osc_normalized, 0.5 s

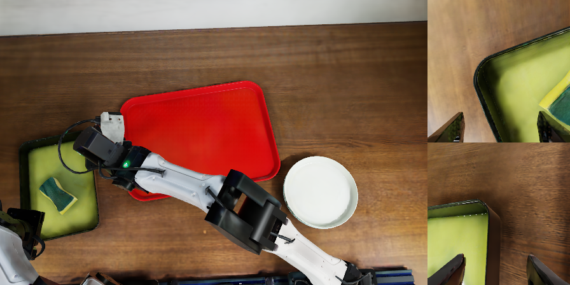R 353 293 79, 53 49 -69, 16 -86 -48, 46. L 145 428 85, 13 17 -98, 98 -14 11, 55. Camera 27 26 909, 36 -2 -93, -5 -100 0

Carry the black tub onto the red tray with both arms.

[0.000, -0.006, -0.006, -0.001, 0.007, 0.000, -0.02, -0.141, -0.077, -0.013, -0.257, -0.031, 0.290, -0.21]
